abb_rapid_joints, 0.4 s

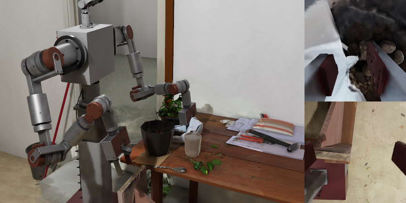R joints 113 -70 -82 -116 25 124 4, 382 -414 162, 26 3 -96, 0 -100 -3, 84. L joints -105 -93 124 -95 1 106 -23, 490 299 39, 12 7 -99, -17 -98 -9, 26. Camera 944 -1614 940, -32 88 -34, 94 34 0
T_ROB_R: MoveAbsJ [112.8,-70.1,-82.0,-115.9,24.7,124.4,3.6], vmax, fine, tool0;
T_ROB_R: g_MoveTo 84.0;
T_ROB_L: MoveAbsJ [-104.5,-92.7,124.0,-95.3,1.2,105.8,-23.3], vmax, fine, tool0;
T_ROB_L: g_MoveTo 25.8;

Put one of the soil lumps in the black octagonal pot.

T_ROB_L: MoveAbsJ [-104.3,-92.6,123.9,-94.9,1.2,105.2,-23.2], vmax, fine, tool0;
T_ROB_L: g_MoveTo 25.7;
